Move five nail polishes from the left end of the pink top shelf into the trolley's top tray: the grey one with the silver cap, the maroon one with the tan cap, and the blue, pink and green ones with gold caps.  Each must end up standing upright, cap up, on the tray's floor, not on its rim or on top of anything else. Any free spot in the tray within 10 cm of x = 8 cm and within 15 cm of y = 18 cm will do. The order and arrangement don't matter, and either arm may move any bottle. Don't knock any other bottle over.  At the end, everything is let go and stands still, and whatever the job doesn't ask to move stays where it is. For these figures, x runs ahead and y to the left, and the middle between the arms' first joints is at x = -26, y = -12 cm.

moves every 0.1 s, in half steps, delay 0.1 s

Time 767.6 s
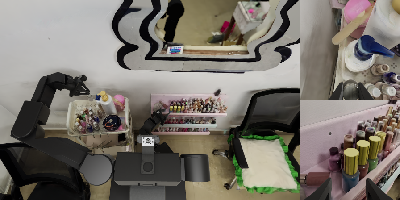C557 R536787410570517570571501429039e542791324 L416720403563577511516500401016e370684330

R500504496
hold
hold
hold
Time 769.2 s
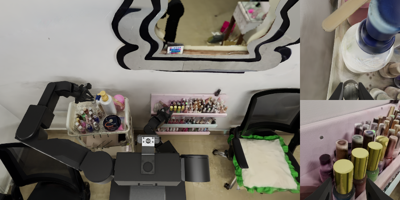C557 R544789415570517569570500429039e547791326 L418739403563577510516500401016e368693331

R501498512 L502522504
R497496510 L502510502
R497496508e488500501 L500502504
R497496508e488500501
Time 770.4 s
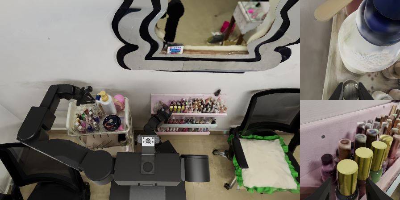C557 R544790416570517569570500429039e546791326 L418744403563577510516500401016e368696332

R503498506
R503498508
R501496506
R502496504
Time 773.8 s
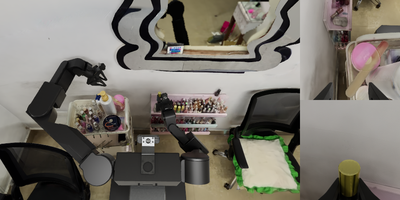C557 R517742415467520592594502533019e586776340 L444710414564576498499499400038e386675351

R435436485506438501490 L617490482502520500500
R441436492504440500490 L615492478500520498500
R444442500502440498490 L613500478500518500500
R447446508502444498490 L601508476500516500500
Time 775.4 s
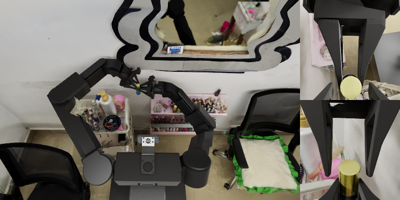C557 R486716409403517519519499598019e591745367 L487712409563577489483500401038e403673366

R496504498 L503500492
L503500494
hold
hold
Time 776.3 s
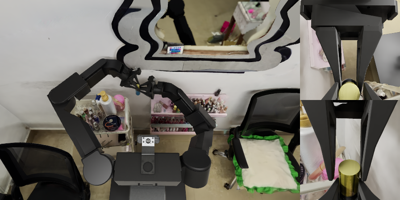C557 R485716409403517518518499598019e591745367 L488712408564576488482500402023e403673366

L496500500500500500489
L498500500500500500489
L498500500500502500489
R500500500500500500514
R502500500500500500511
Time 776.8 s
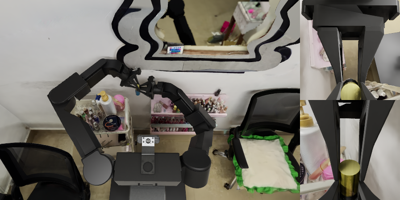C557 R485716408403517517518500598021e591745367 L487712408563577488481500402020e403673366

R502500502500500500509
hold
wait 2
R510500499 L492498503
R521502496 L483498504
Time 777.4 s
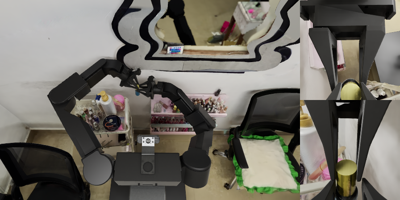C557 R485717409403517517518500598029e591745366 L487712408563577487481500402020e402673366

R543514496501504494508 L453496511500496500490
R563526497499508490508 L421492520500490498490
R576548500492516477508 L380490534500480498490
R576564502490520465500 L359490537500478498490
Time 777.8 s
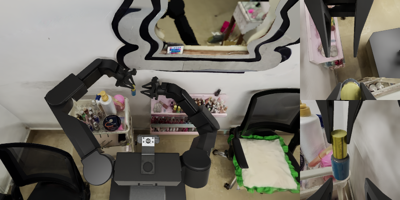C557 R495722410406527523524501597038e598743363 L476713409563577488482499402020e397674362

R570578501487524452500 L347492538502476498490
R566592507484528444500 L345490538502474498490
R559594508486528442500 L340490529502472498490
R559584512488528442500 L341490523504470498490
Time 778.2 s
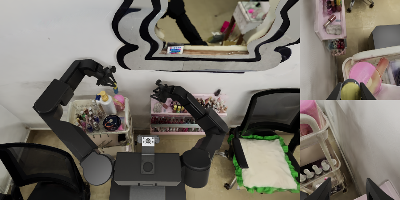C557 R510741413429562534545501589039e606739359 L447714414564577495495498400020e386677353

R559584512486528440500 L347492506504468498490
R561584514486528440500e501446524 L350496494502466498490
R559586516486526442500e495440530 L373502467502466498490
R568586521486528440500 L390510452504462500490
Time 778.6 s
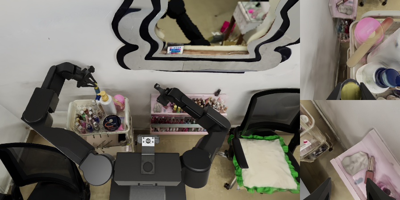C557 R520757415463585537559491580039e606734362 L423716413563577507513498401020e378679342

R560590526487526450500 L426512436504474498490
R542592524488520463500e469472531 L460506439504482496490
R517586526492512477500e469474531 L490502463504492500490
R515578530497504486500 L504496478
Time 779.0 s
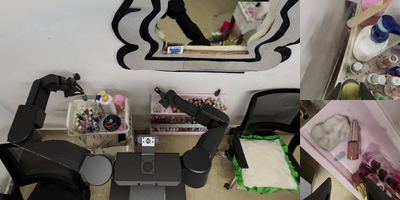C557 R532775419497595532567478571039e603729366 L407721404561577519533497406020e368684325

R507572529499502494500 L503490494
R504570523e476506514 L500488498
R501558510e481500512 L498488498
R504538504 L498488498
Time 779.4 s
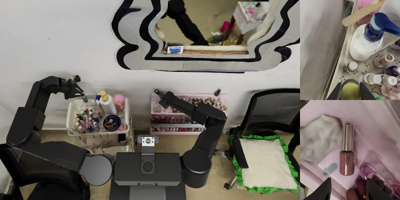C557 R533788425501595532567476570039e599728369 L408722402561577519533498406020e367685323

R499510508 L500488498
R495500506 L500488498
R494498501 L498490498
R494498501 L498496500
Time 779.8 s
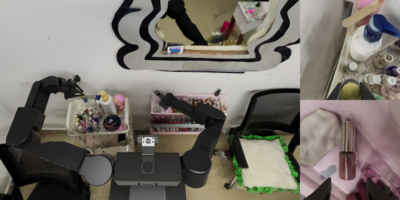C557 R534791425502595531568476569039e598728370 L408720402561577520533499405020e367685323

R494498501
R494498501
R496498502
hold
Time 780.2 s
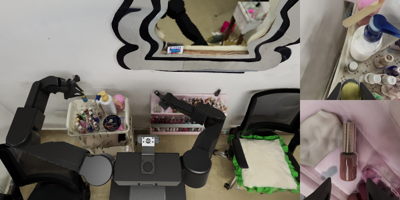C557 R533791425502595531568476570039e598728370 L408720402560577520533499405020e367685323

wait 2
R498504504 L500510500
R497510506 L502524498
R497524510 L502556496
R499536512 L503586492
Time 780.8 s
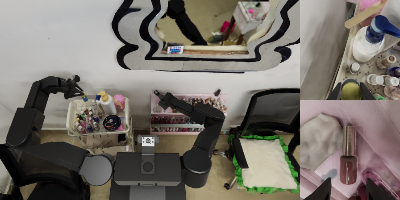C557 R532792427501595532567476570039e596729370 L408722403560576523533503406020e366686322

R501542508 L503602490494500499490
R504544504e485506506 L503596492
R504542498e487506505 L503576494
R506532499 L502562496494500497490
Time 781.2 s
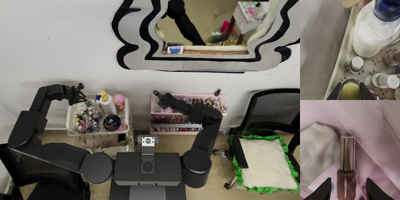C557 R532798429501595532567476570039e594730372 L408740402560577522533502406020e365690323

R502518502 L502538498
R502516498 L500524498
R500514496 L500514500
R501512494 L500514500
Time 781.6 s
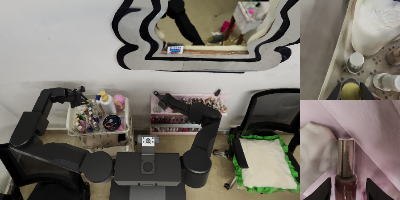C557 R532799430501595532568475569039e593730372 L408743402561576522533501405020e365692323

R501512492 L498514500
R501512492 L498514498
R501512492 L500512500
R501512492 L500512500
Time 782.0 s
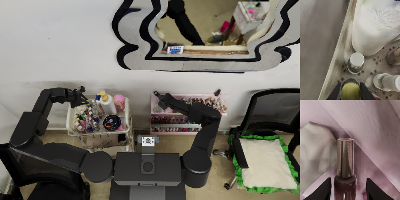C557 R532799430502595532568475569039e593730372 L408744402561576522533501405020e365692323

R501508494 L500510500
R500502498 L500506500
hold
hold
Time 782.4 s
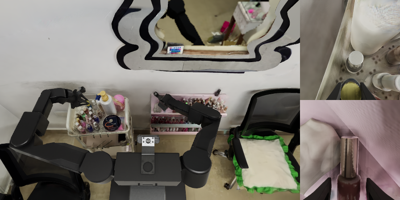C557 R532801430502595531567476570039e593731372 L408745402561576521533500405020e365693323

R500500500500500500468 L500502500500500502514
R500500500500500500468 L500502500500500502512
R500500500500500500480 L500502500500500500510
R500500500500500500484
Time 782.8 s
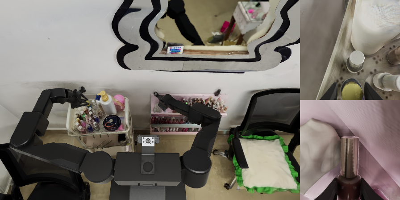C557 R532801430502595531567476570025e593731372 L408745402561576521533500406029e365693323

R500500500500500500484
R500500500500500500484
R500496500 L500494500
R502490500 L500490500
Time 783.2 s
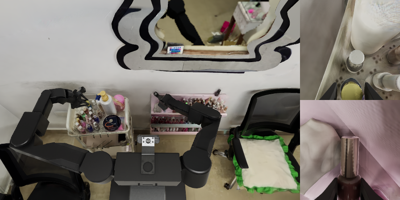C557 R532801430502595531567476570024e593730372 L408745402561577521533500406030e365693323

R504474502 L502474502
R506458505 L504460502
R502432500 L503434506
R506406501 L505422507502502498500
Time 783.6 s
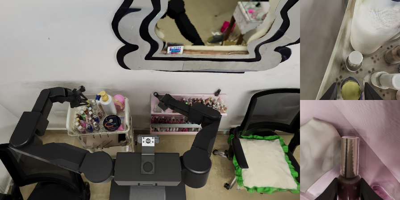C557 R533799428503596529567476571024e593729372 L408741402560577520533499406030e366691324

R501384494507500507490 L516412518504508500500
R494378481509498509490 L527410529504512500500
R477384471512490521490e544438486 L546410541504520498507
R467392470515484532490e548444479 L555416546502522500507
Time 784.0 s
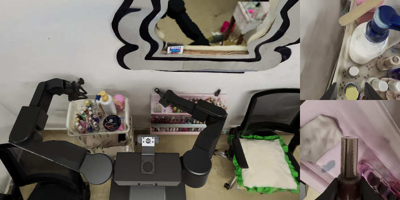C557 R532782425499595530568479570024e599722370 L412726404562577516526499403031e368686328

R468404477522480541490 L567432547502522502508
R461422472523476553490 L580440541504524500500
R459432470520476558490 L594452526502522498500
R459440468518474558490 L601460519502520500500
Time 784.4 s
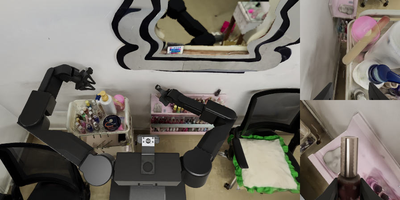C557 R523765421464584541562489578024e609718364 L427714411564577506510499400039e378678342

R459436472522476559490 L610468506502522500500
R463434474522478559490 L619472498502522500500
R461438472520476558490 L624480487502522500500
R463438474520476556490 L624484483502522500500
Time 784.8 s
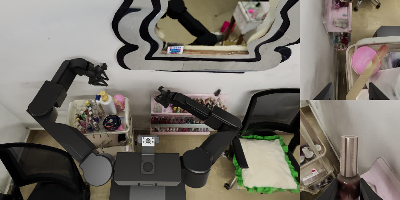C557 R513753415425553540547500588024e615724357 L447710414564577498499499400039e387673352

R464440478518478556490 L623490477500522498500
R467440486518478556490 L623496479502520500500
R465444492518480554490 L611504475500518500500
R454442493519482552490 L601510474498516500500
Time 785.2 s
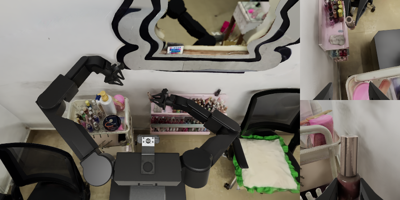C557 R504740408405512528528503596024e615731354 L469708412564576493488501401039e395671359

R446442498514486538490 L579514478500512500500
R441442506509490525490 L567516479500510500500
R440440512506496515490 L548516481498508500500
R442442516505500507490 L536516484
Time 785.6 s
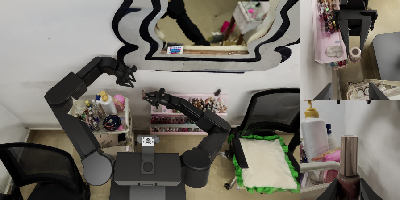C557 R492732406403487518518502598024e606738359 L483710410564576490483501401039e401671364

R462446514506500503490 L524510486
R477456512 L517506488
R495472512 L513504489
R501480510 L511502489
